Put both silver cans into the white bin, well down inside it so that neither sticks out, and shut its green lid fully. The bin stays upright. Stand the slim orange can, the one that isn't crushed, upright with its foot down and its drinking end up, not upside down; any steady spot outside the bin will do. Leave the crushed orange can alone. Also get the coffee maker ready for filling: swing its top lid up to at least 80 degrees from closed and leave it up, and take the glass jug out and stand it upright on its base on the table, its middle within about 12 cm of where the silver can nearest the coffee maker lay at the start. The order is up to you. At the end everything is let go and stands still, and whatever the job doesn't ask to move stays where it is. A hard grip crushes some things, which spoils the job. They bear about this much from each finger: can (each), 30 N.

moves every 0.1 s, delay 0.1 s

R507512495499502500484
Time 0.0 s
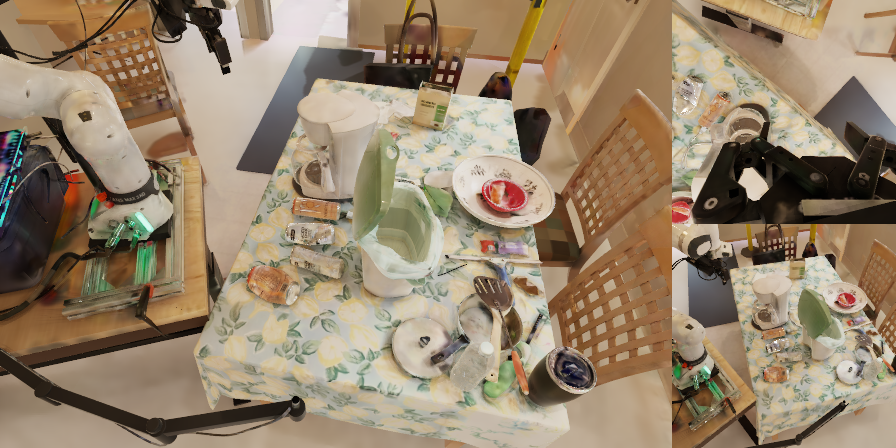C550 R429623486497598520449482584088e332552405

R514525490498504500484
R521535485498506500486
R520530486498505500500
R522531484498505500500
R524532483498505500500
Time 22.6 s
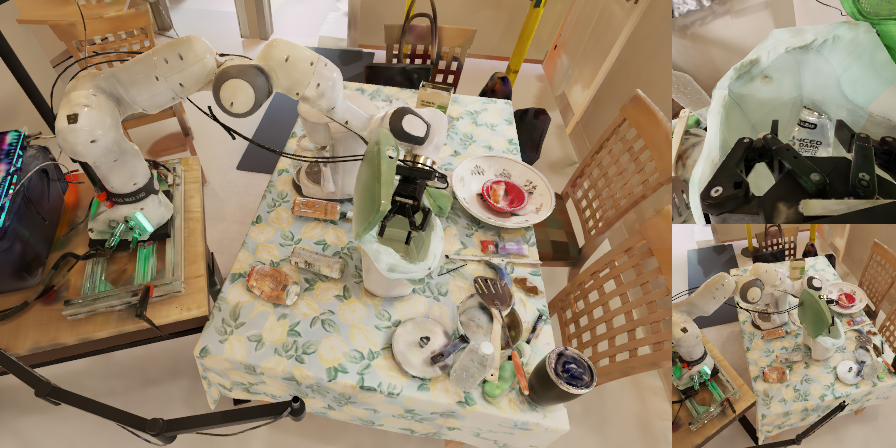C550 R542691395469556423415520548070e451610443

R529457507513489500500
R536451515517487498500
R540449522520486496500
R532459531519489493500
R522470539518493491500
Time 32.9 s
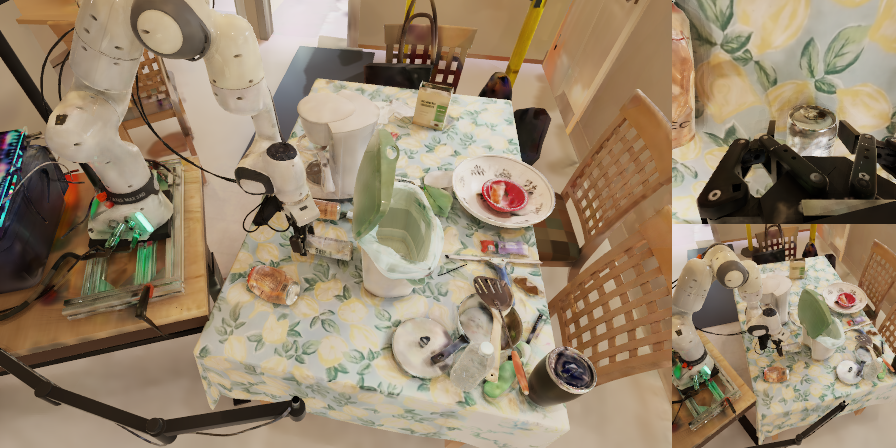C550 R485729420513599496523501597076e434567429

R505504502
R502503501
R501502501
hold
hold
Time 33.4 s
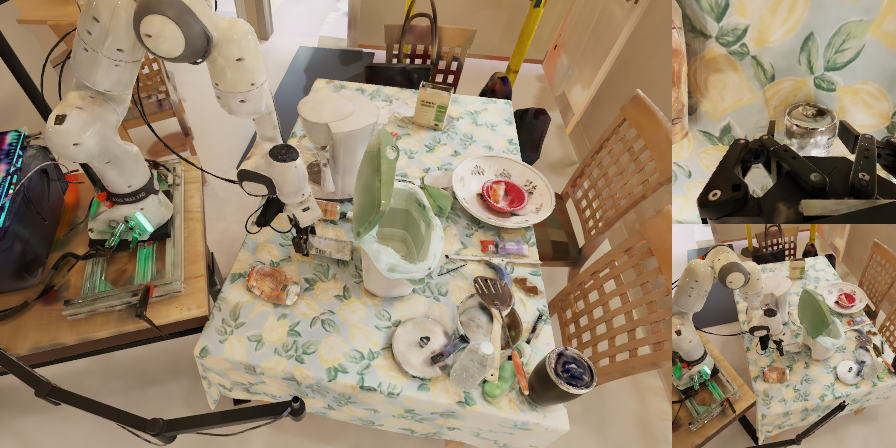C550 R486730421513599496522501598076e435568428

hold
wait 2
R499499501500501500481
R499499500500500500481
R499499500500500500484
R499499500500500500493
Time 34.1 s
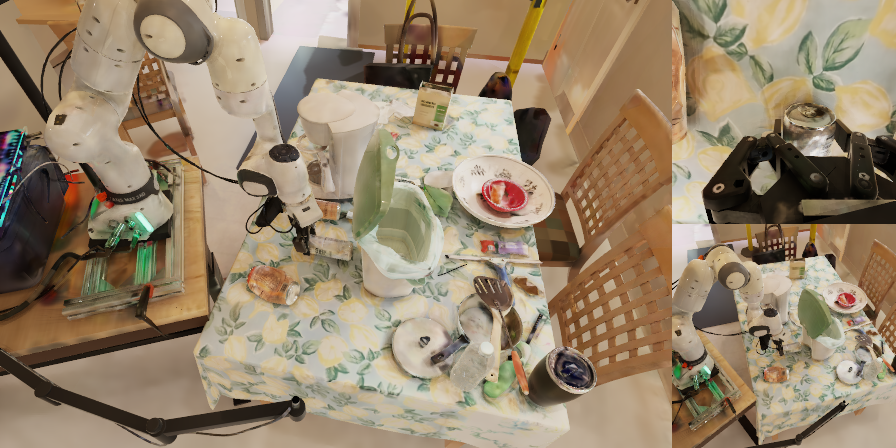C550 R486730421513599497522500597061e435568428

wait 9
R498482501501499502500
R498465502501498503500
R497443506501494505500
R497426509500491507500
R495415517500485508500
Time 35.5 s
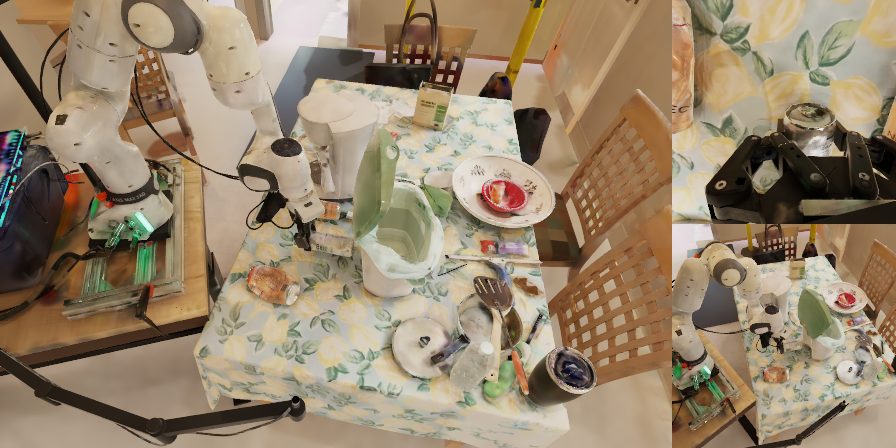C550 R487724421511599497520501598058e430563429

R494412524500482509500
R491435520500486506500
R490460512500492504500
R489483504500497503500
R491496499
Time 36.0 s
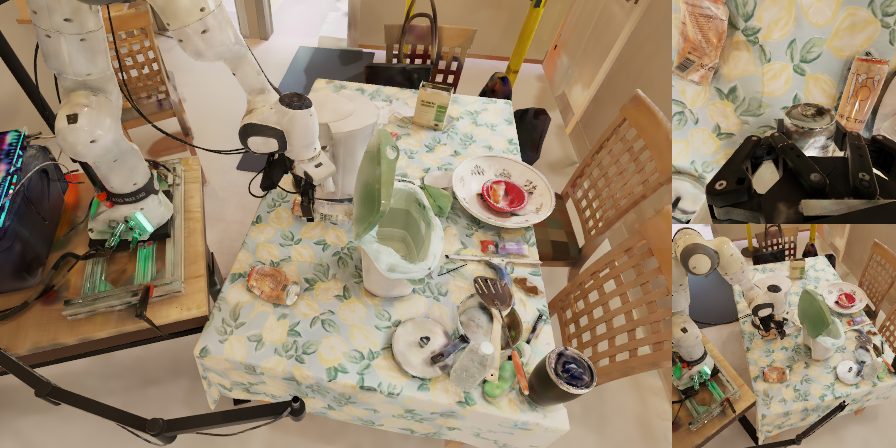C550 R488700427505600498503502600058e411548432

R494500499
R497499500
R499498501
R501498501
R502498501
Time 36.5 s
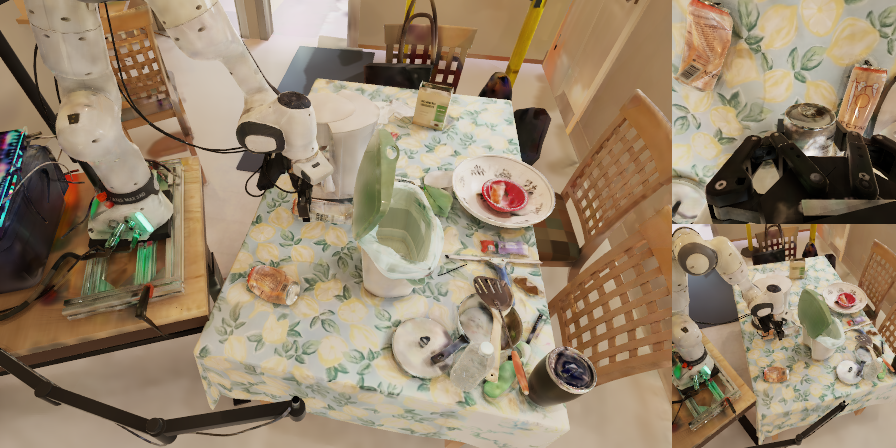C550 R485700427503600498502502600058e409547432

R502497500
R503497500
R502498500
R502499500
hold
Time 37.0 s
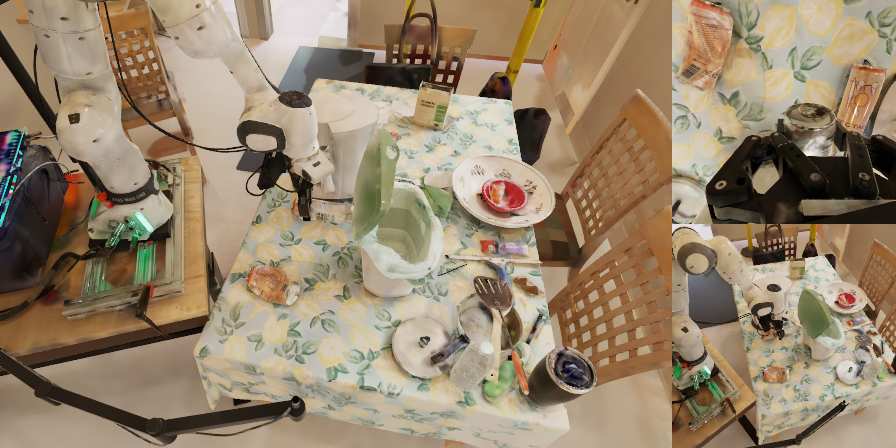C550 R486699427503600498502502600058e408547432

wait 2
R502479508499492502500
R504457516498484504500
R509437523498479505500
R512425527497477505500
R515423526497475504500
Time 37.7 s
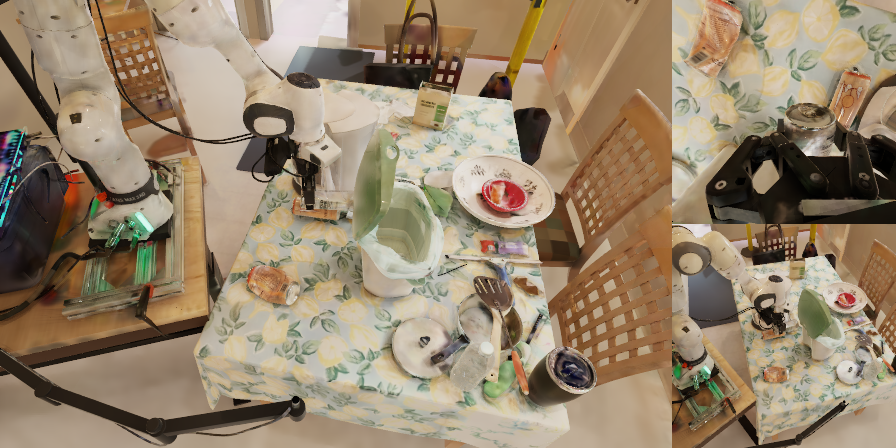C550 R488685433498600495486505599058e402544431

R517425524496475505500
R521429523495475505500
R525433522494475505500
R531436522493475505500
R535438521492474506500
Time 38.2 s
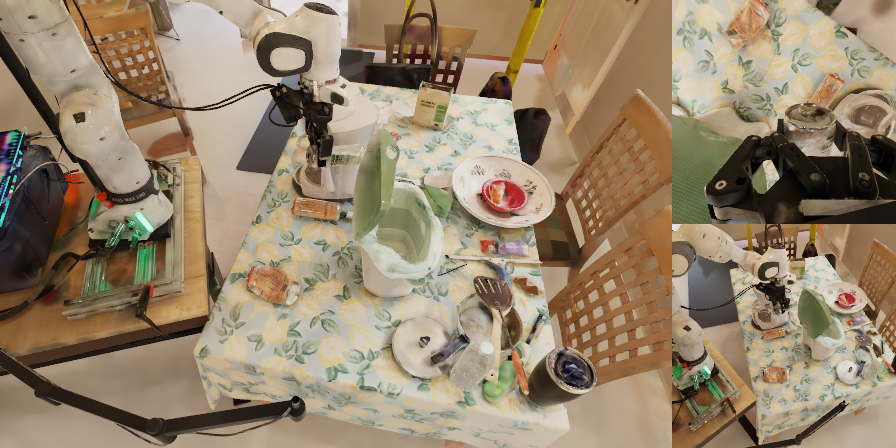C550 R494659440495599488460509591058e392540429

R542441520491474506500
R548444519490474506500
R558452516489474507500
R565460514488473508500
R567474510489475508500
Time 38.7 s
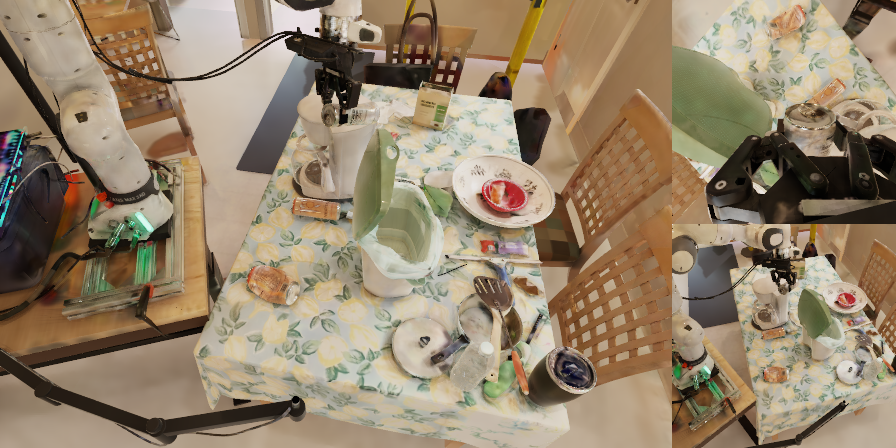C550 R506633444496597475435517574058e396542432

R566486508489477507500
R561495506490480507500
R560501502491480507500
R560504498491480507500
R557506496491482507500
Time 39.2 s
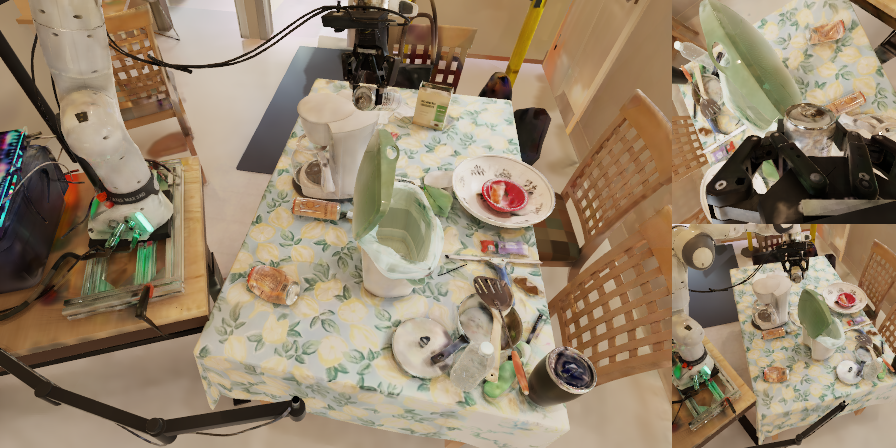C550 R524623444498592461418521554058e411549440

R556511489491482508500
R556515484491482509500
R553517483492483509500
R549521478491483510500
R546523474491483511500
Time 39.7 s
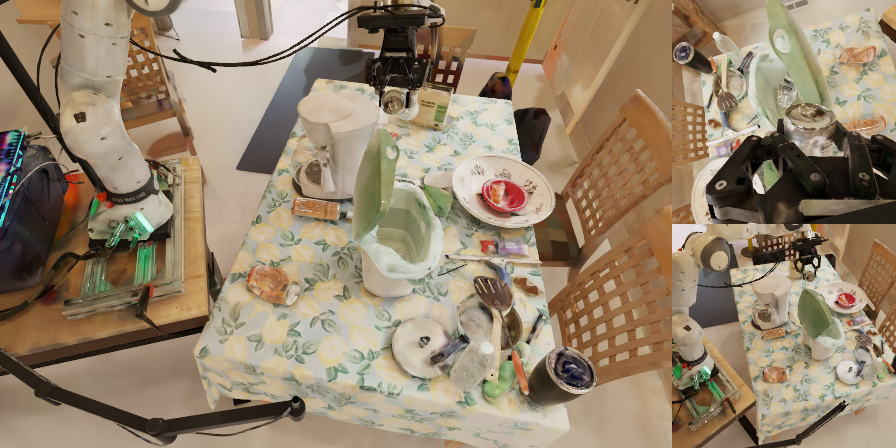C550 R541624437499585448407519533058e425560445

R541523474492484511500
R537526471492485512500
R533528468492486513500
R530529467492487513500
R526532465492488514500
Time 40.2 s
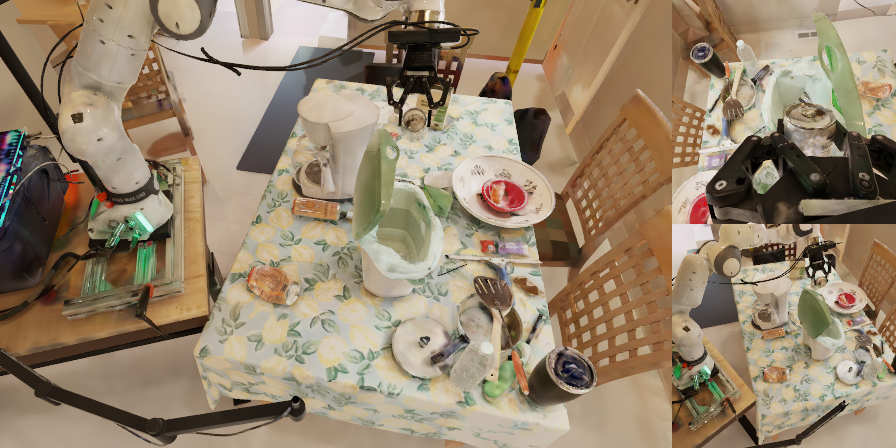C550 R549628425496579438402510519058e434570446

R523535464492489514500
R520537463493490515500
R517532474495491512500
R514535475496494511500
R510539475496495510500
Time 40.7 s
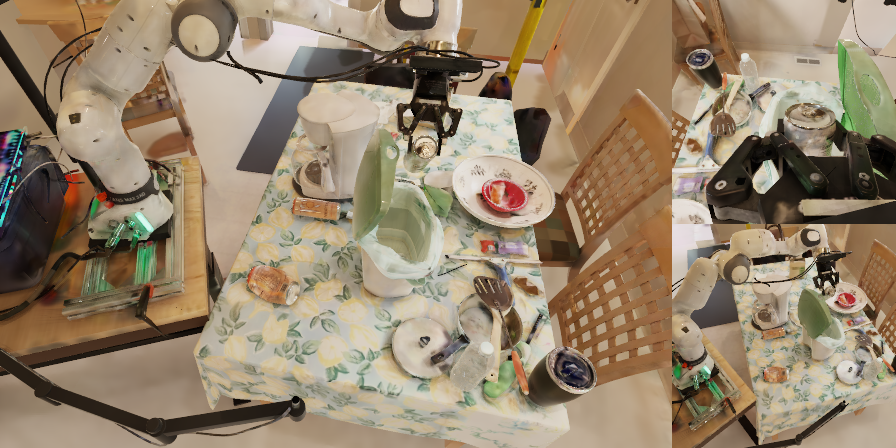C550 R553636410490570429401496510058e442581444

R508543471495496511500
R508539477497496509500
R504544481497499507500
R501548485497501506500
R498553485497504505500
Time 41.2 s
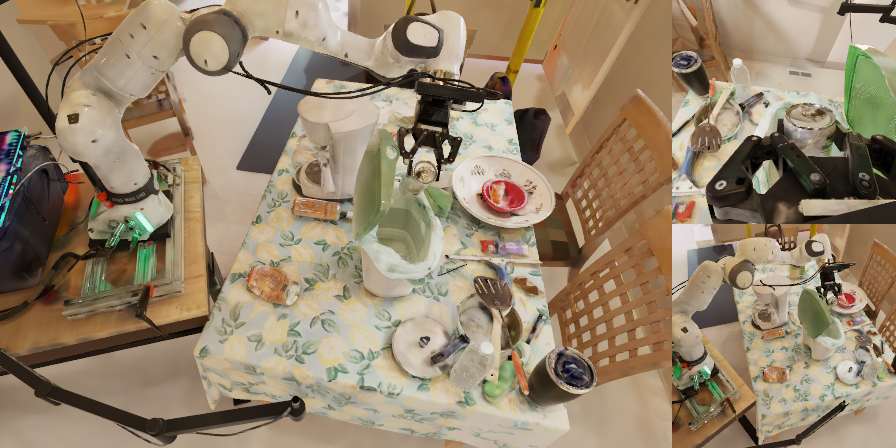C550 R552645402484564425401489511058e445587443

R500546489498503503500
R499550492498505500500
R497553496498508497500
R494558498498510495500
R496551499499508496500
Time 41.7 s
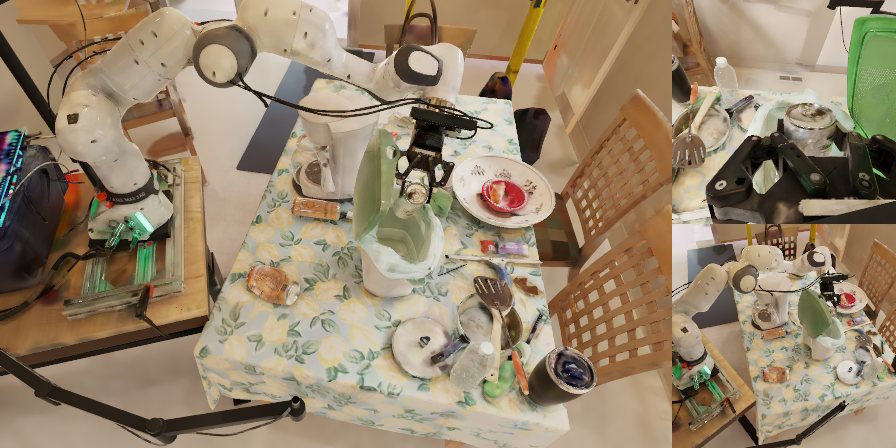C550 R549657397477559423403489520058e448593443

R495555502500509494500
R494558504500511492500
R493559505500512490500
R494560505500511490500
R496557506500510490500
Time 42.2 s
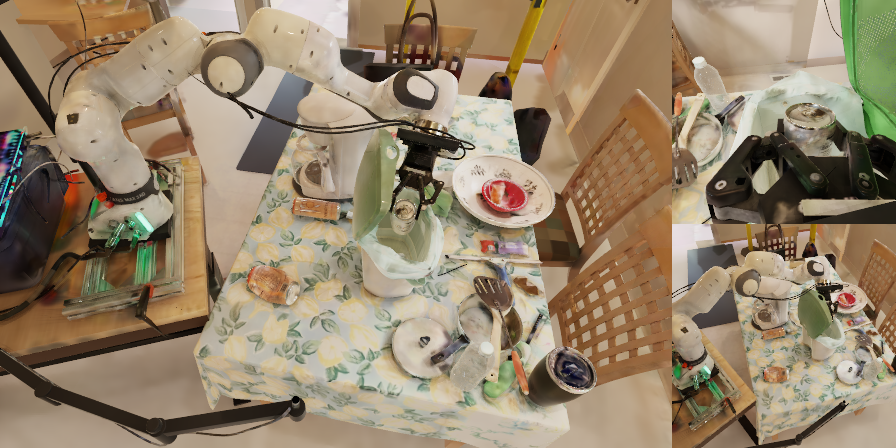C550 R545671397472558423406499534058e449599443

R498553506501508490500
R500547506501507491500
R503538505502504493500
R503535505503503494500
R504534505503502495500
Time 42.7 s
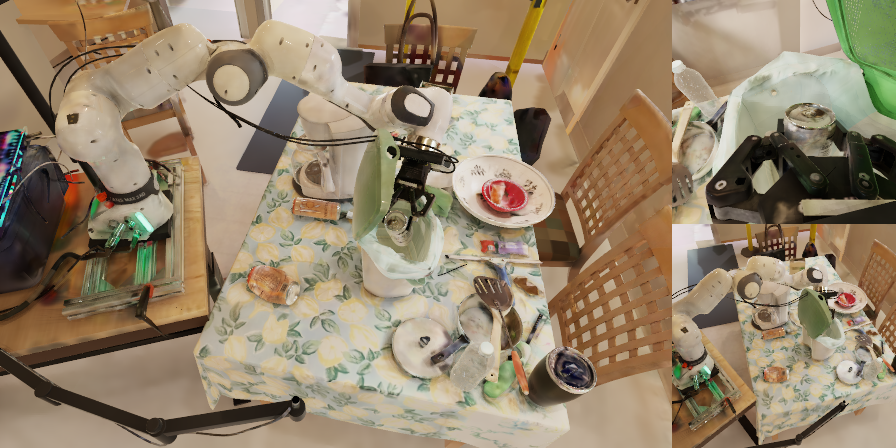C550 R542681398469558425411511545058e450604444

R504534505503502495500
R503534505503502495500
R503534505503501495500
R503534505503501495500
R502534505503501496500
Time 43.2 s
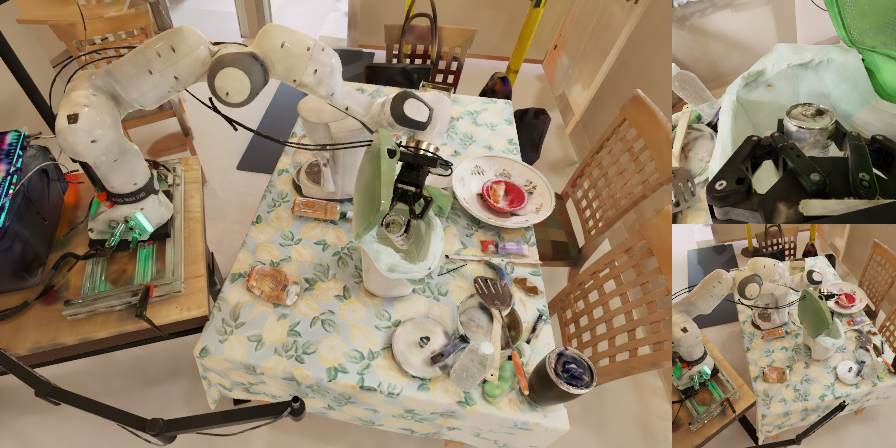C550 R542684399469558425414516548058e451605444

R502531504503501497500
R502528504503500498500
R503525504503499499500
R503524504504499499500
R504524504504498499500
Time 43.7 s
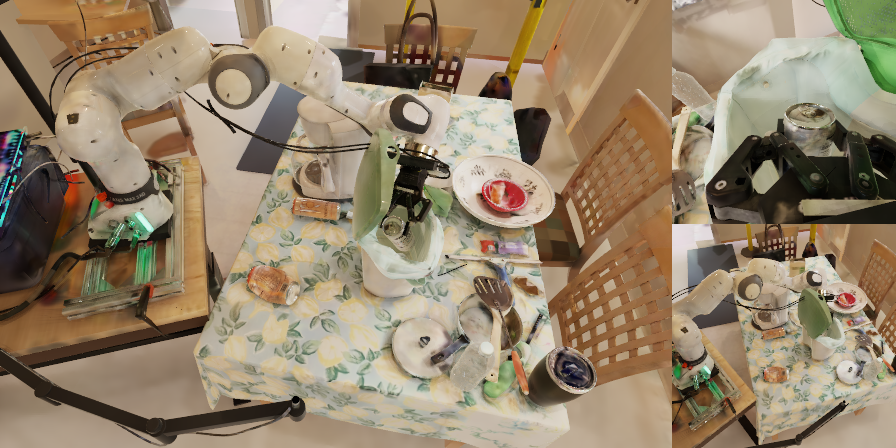C550 R541686399468558425415518550058e451606444

R503524504504498499500
R502520502503499500500
R501514501
R501507500
R502501500
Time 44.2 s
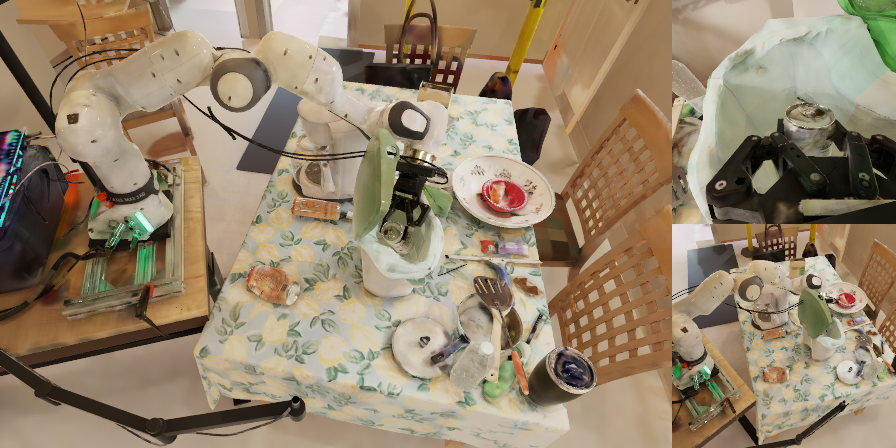C550 R541692400469561427415517550058e451608444

R503498501
R502498501
R501498500
hold
hold
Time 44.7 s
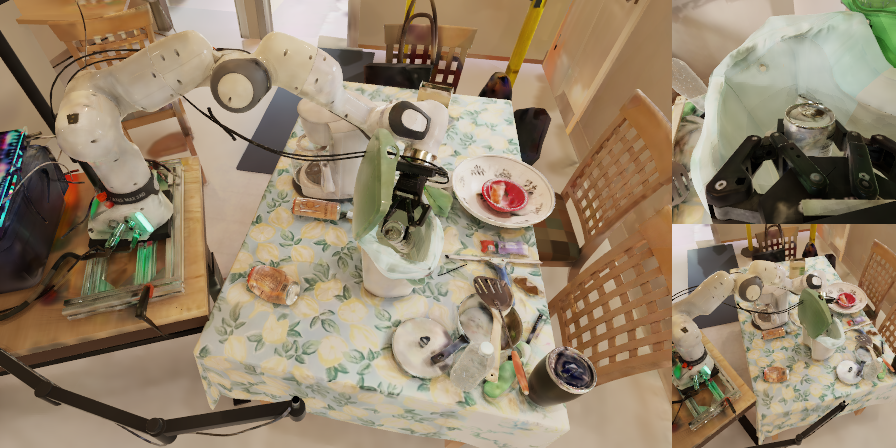C550 R542692400470561427415518550058e451608444

hold
hold
hold
hold
hold
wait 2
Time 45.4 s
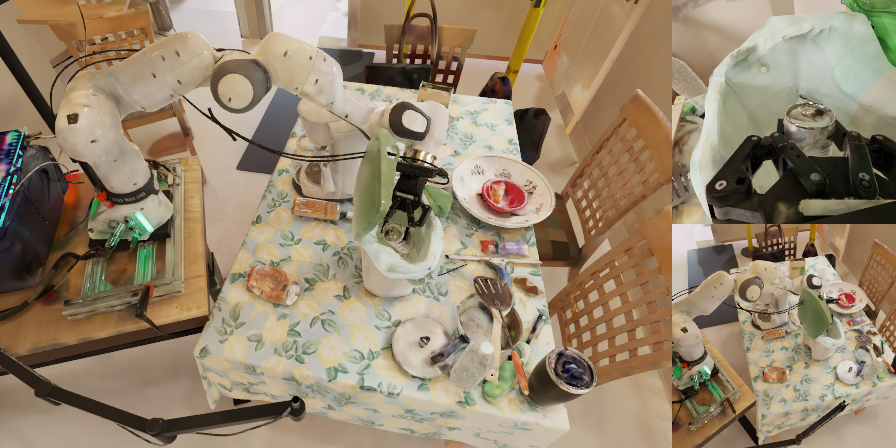C550 R542692400470561427415517549058e451608444

hold
R499500501500500500511
R499500501500500500511
R499500501500500500509
hold
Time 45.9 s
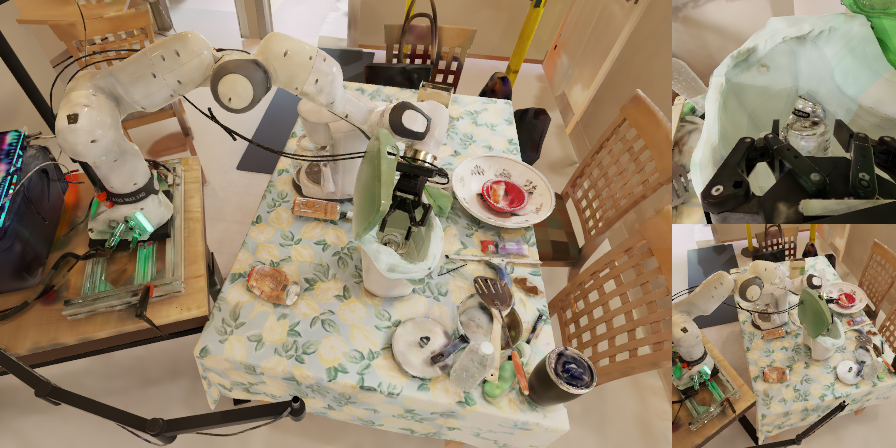C550 R542692400470561427415517550069e451609444

hold
hold
hold
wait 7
R506489499502497501500
R512478499505495501500
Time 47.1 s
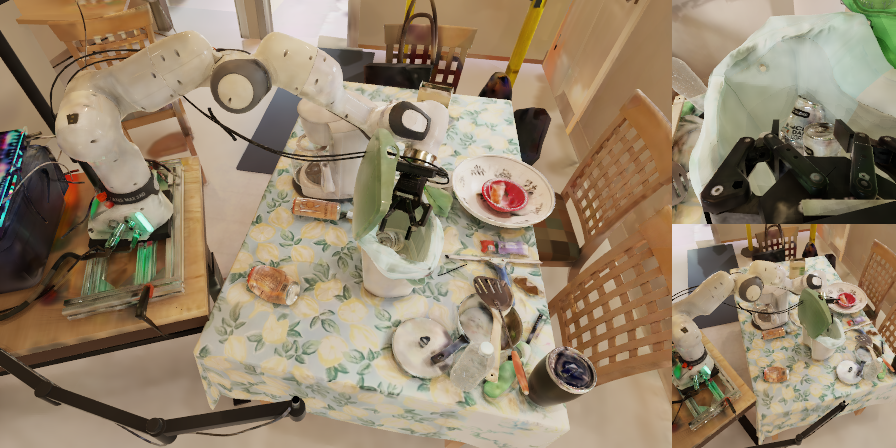C550 R542692400470561427415517549068e451608444

R522463500509491501500
R529450501512489501500
R535440507515488498500
R537435513517487495500
R533436525518489491460
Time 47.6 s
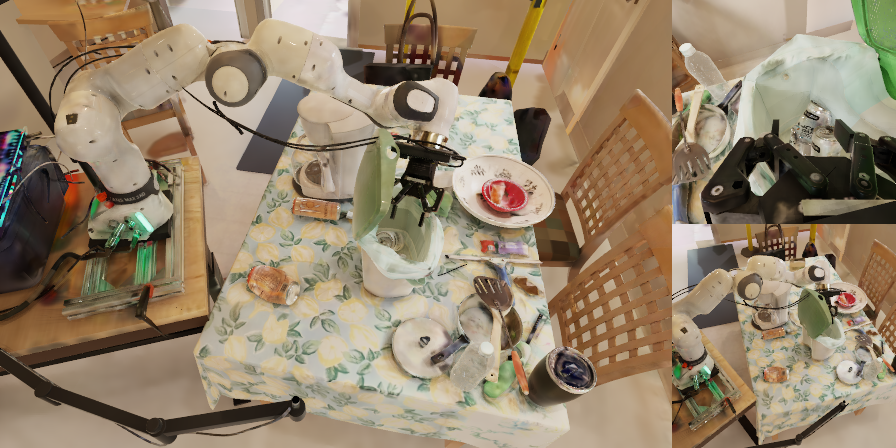C550 R551675402478569431409511540068e450600442

R528438535519491487460
R519440544519495484460
R509442549518498482460
R498442549518501482460
R489442549518503481462
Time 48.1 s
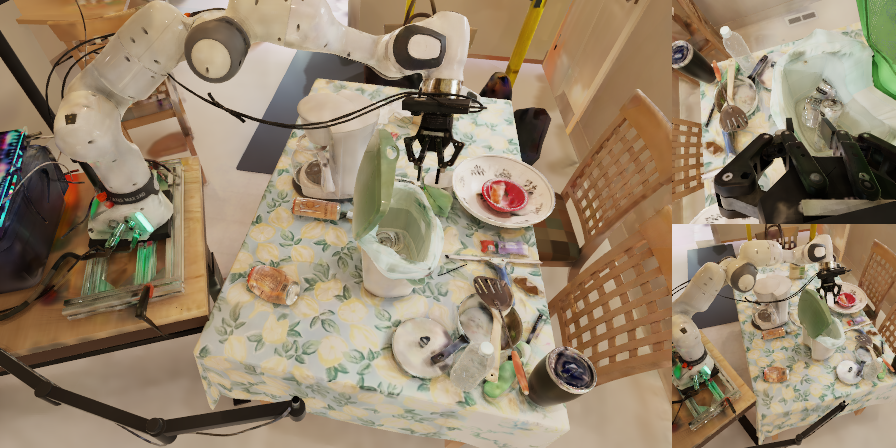C550 R560653415495583445409519537034e444585441

R477442546518506482471
R468442542518507482480
R453447535519508484489
R441452528519509486500
R435467517517509489500
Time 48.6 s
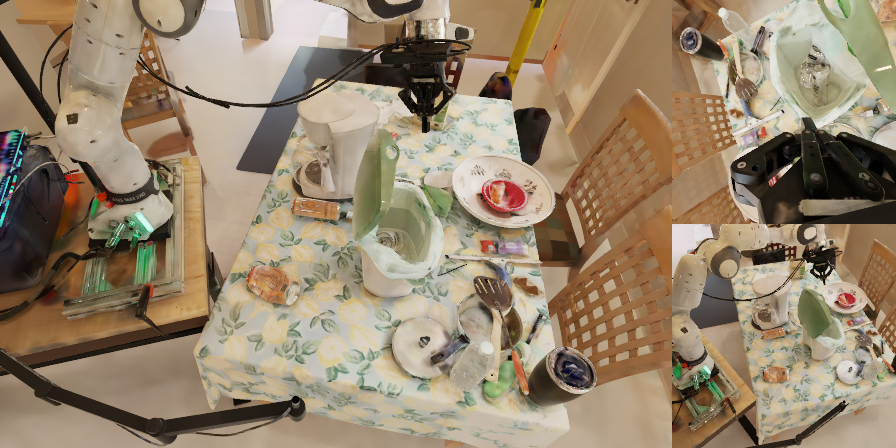C550 R553628432512593466418529549000e426561438

R434479508515508492500
R436490502513507494500
R451498501510505495500
R453504497509505495500
R453508494510506495500
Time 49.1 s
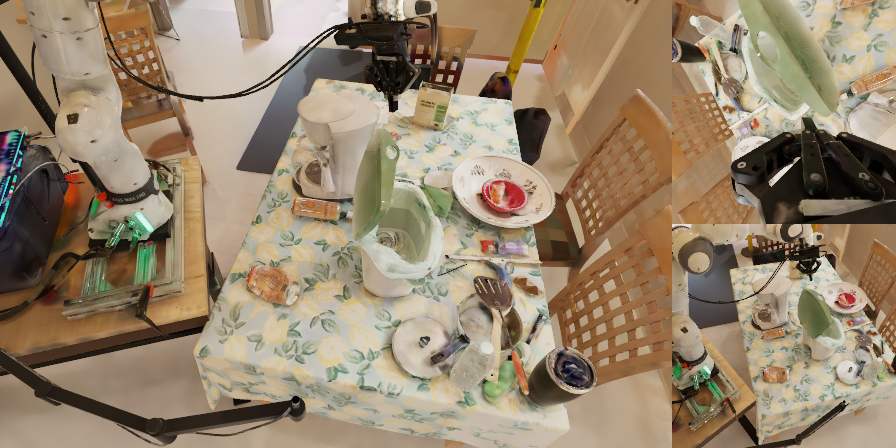C550 R534621434515596477423526558000e405546432

R450509491511506496500
R459507490509505496500
R462512486509505496500
R464519485510506495500
R465525483511507495500
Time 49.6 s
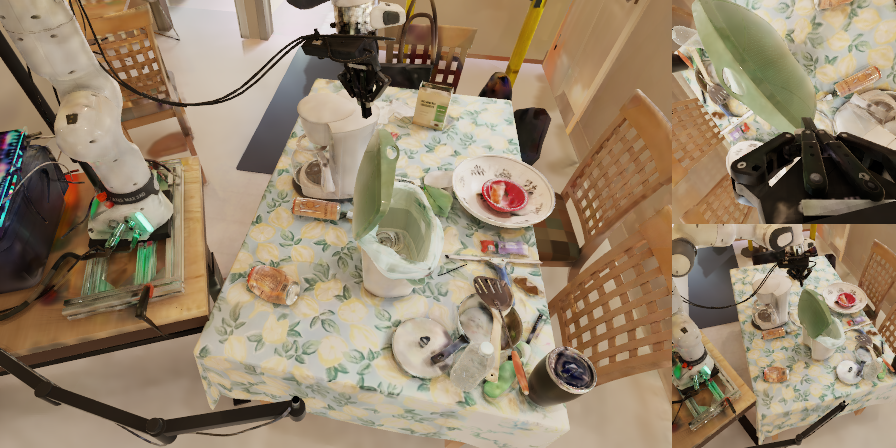C550 R520624431516598486427521565000e392541428

R471521485509506495500
R479521486508505496500
R487520488507504495500
R493519489507503496500
R496518489506502496500
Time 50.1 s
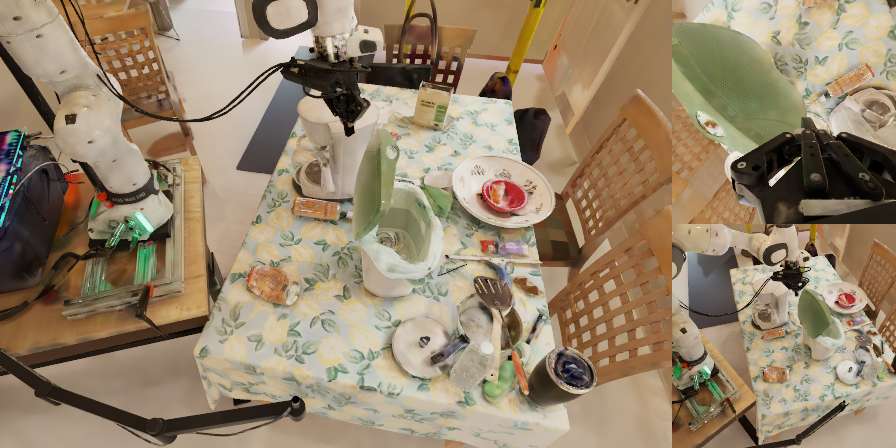C550 R513632426517598492431517570000e386539425

R498515490505501496500
R499511491504501496500
R500509492504500496500
R500508492503500496500
R500507492503500497500
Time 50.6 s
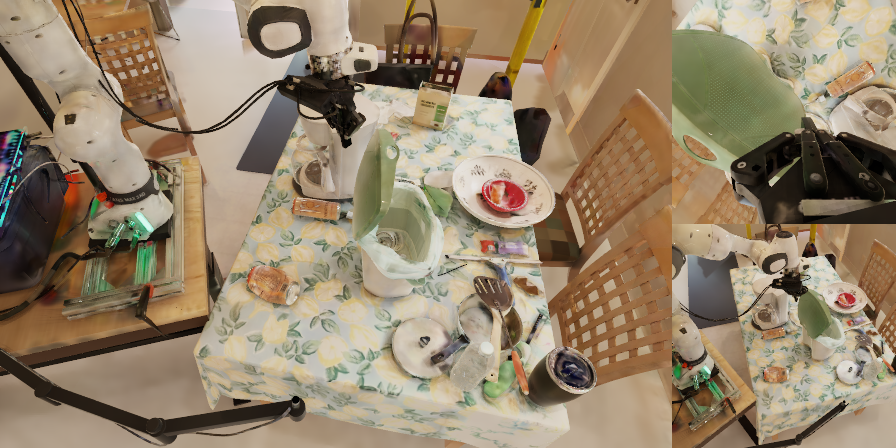C550 R511638424518598496433515572000e385539424

R500508492503501497500
R501505493503500497500
R502503493503500497500
R503501494502500497500
R503500494502500497500
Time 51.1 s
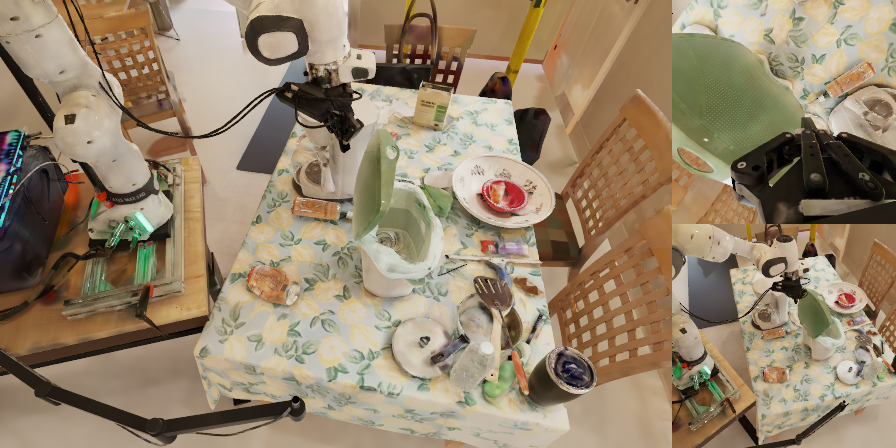C550 R511640423518598498433514573000e385539424

R503500495501500497500
R503500495501500497500
R502500495
R500500497
hold
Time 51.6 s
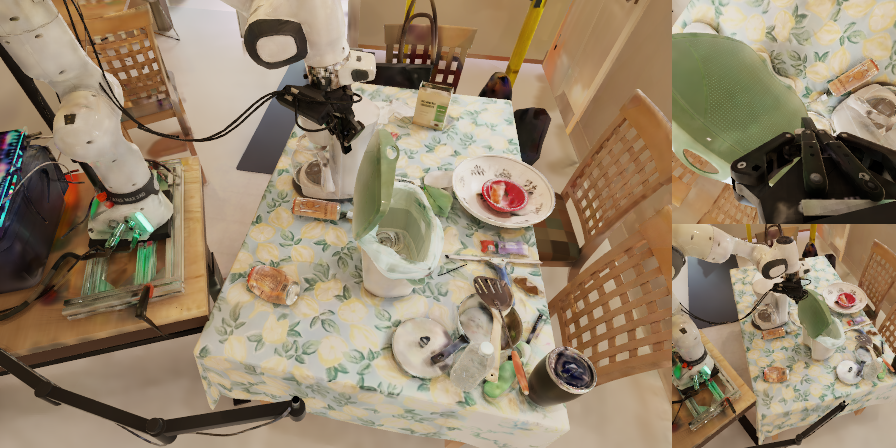C550 R512640422520598498434515573000e385539424

hold
R499498501
hold
R513500500
R527503500
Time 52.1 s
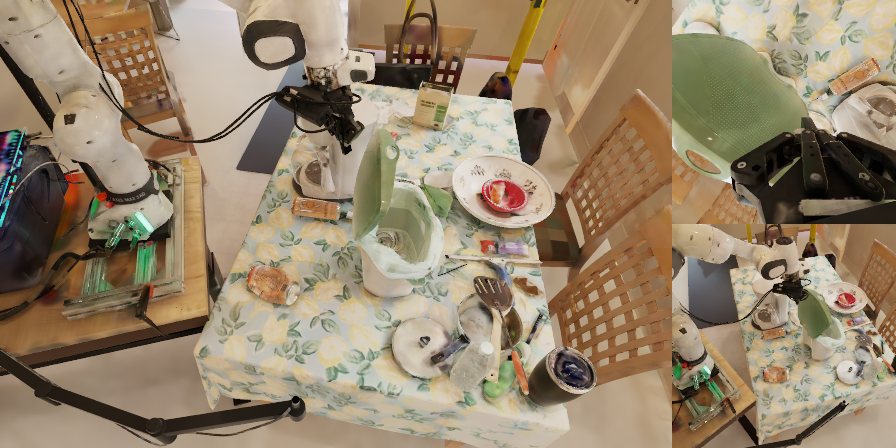C550 R511640422521598499434515573000e386539424

R538504499
R544506497
R544508496
R535508496
R530507497
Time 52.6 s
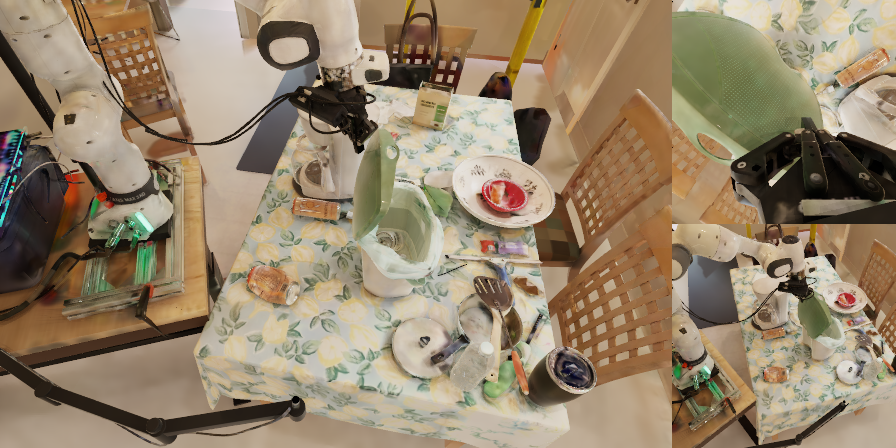C550 R520640422522598500434515574000e391540425

R526506497
R524504498
R523504497
R521504497
R520505497
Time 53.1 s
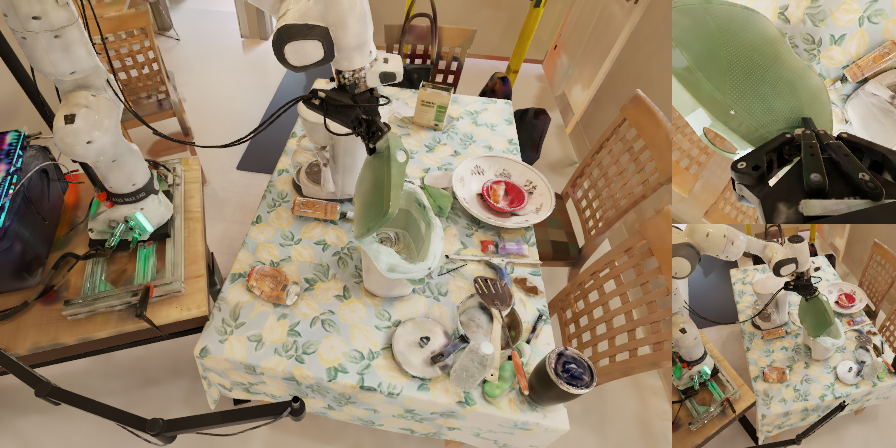C550 R526641422523597500434516573000e397542426

R519505498
R517505498
R513505499499500503500
R510505499499500503500
R508504499499500503500
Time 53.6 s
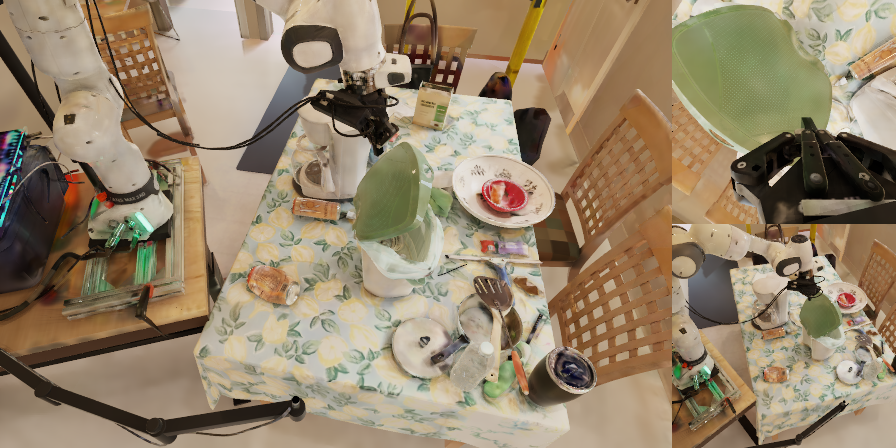C550 R530641422523597499434516573000e401543427

R507504499500500503500
R507504499500500503500
R506504499
R505503499
R503502500
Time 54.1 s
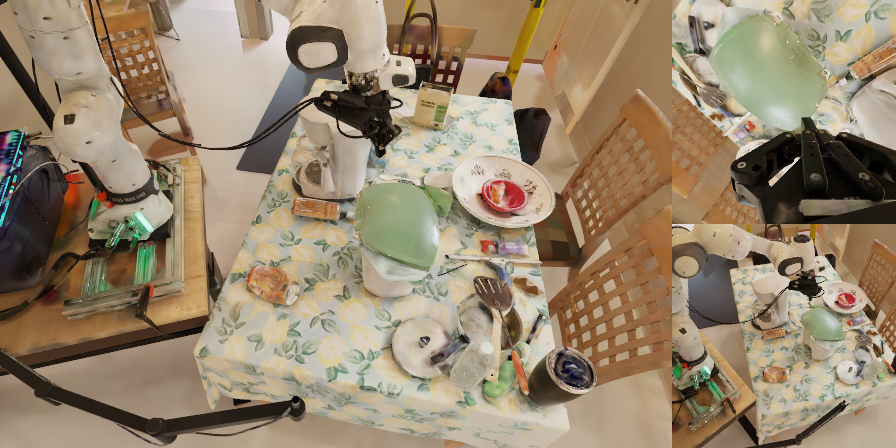C550 R531642421521598499434515573000e403544427

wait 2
R498498500
R498498500
R498499500
R498499500
R498499501
R498499501
R498499501
R498499501
R498499501
R498499501
R498499501
R497499501
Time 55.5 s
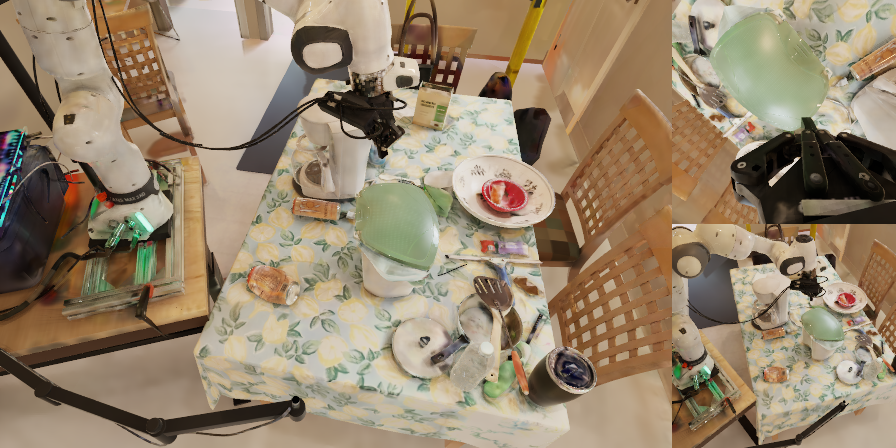C550 R532642421521598499434515573000e404545428

R497500501
R498501501
R498501501
hold
hold
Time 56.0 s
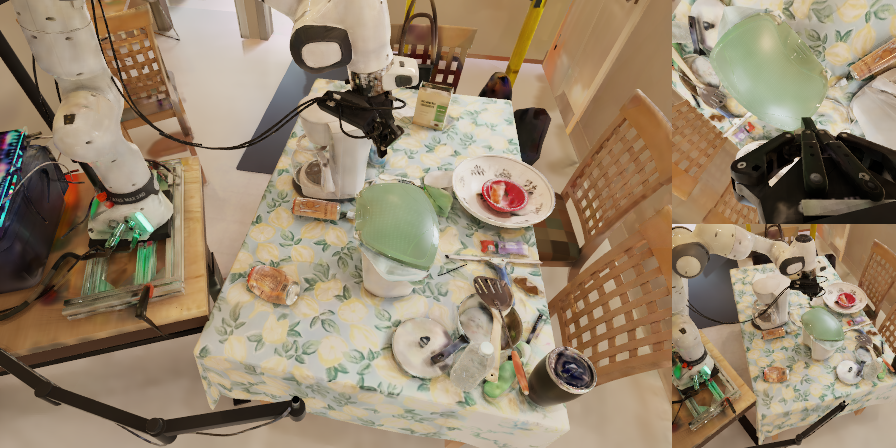C550 R532642421521598499434514573000e404545428

hold
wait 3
R491507510505496498500
R482514520510492497500
R483513518510492497500
R479513520510491495500
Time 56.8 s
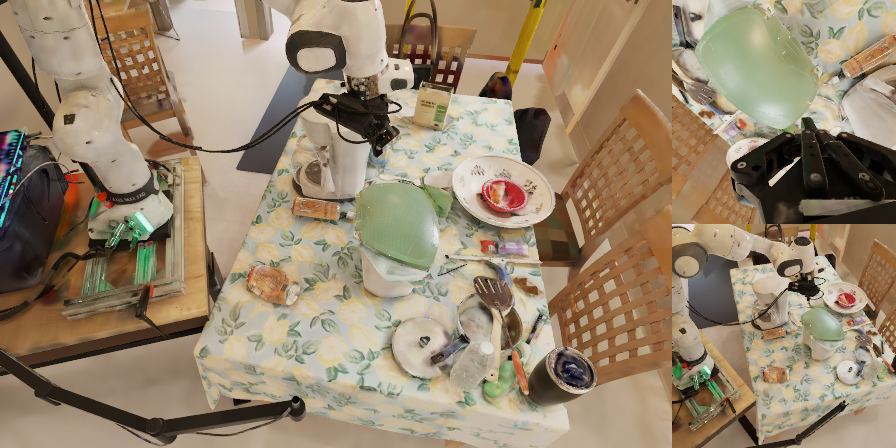C550 R529644425520598506430510571000e402544427

R477513522511491494500
R478512521511492494500
R475513522511492494500
R473513523511491493500
R473513523510491493500
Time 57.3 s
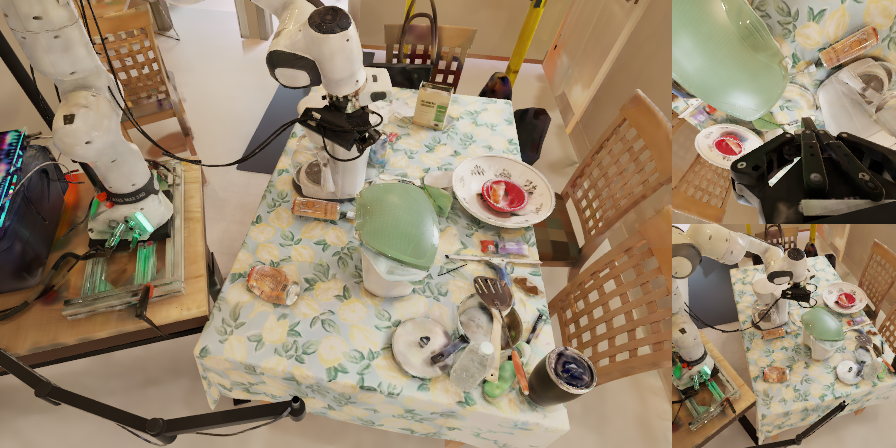C550 R520650435522594524423502563000e397542427

R471514524509492493500
R470514525509492492500
R471513525509492492500
R471513526509492493500
R471512527509492493500
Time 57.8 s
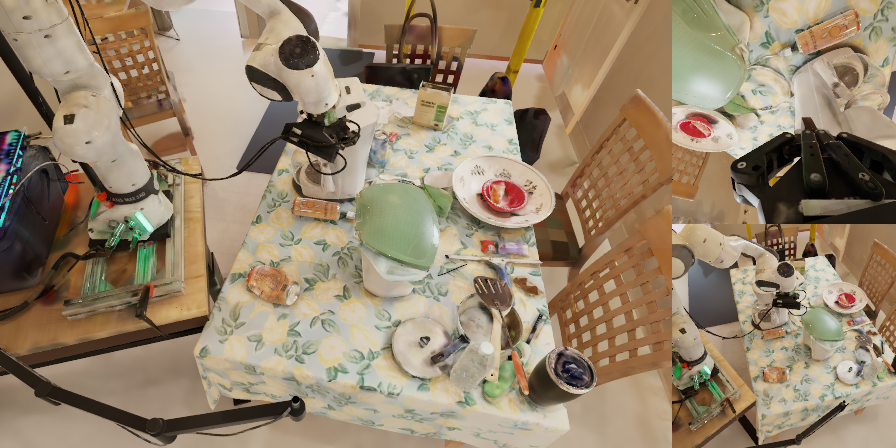C550 R507656448524587543415498552000e391540426

R472512526508493493500
R472512527508493493500
R472512527507494493500
R474512525507494493500
R481508517505496494500
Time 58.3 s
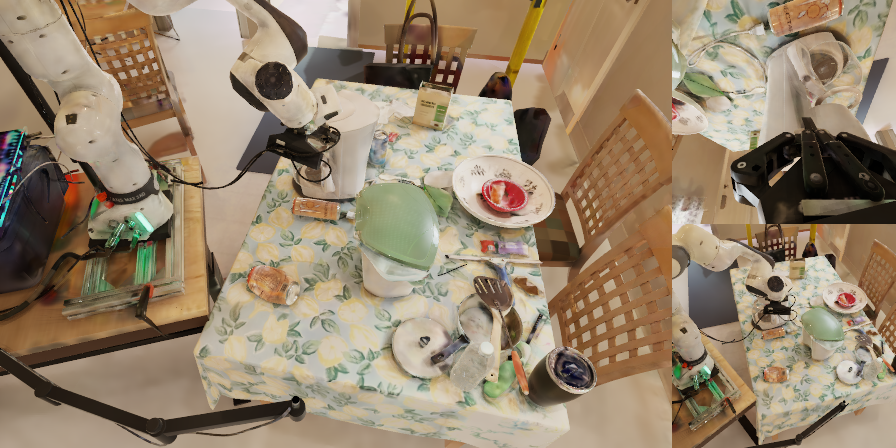C550 R497661458524580555410497544000e387539426

R485506513504497495500
R488505511503497496500
R489504512503497496500
R490503511503497497500
R491502510503498497500
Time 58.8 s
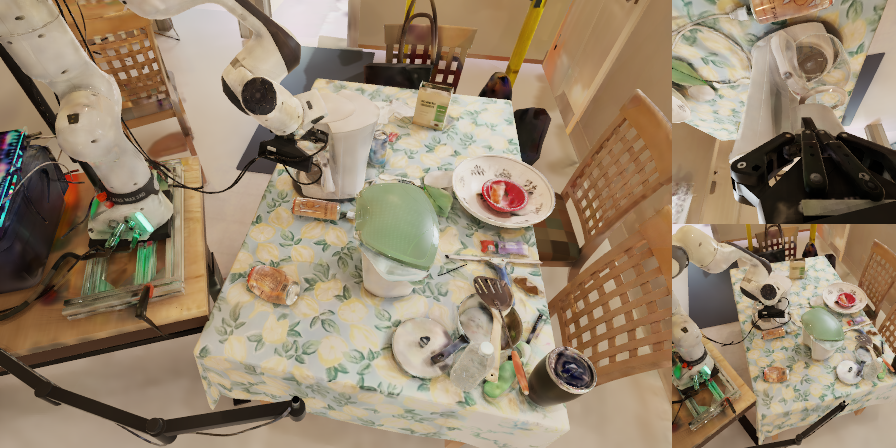C550 R490664464525575561408499539000e386539426

R493501508503498498500
R494501507503498498500
R495501507503499498500
R496501507503499498500
R496501506
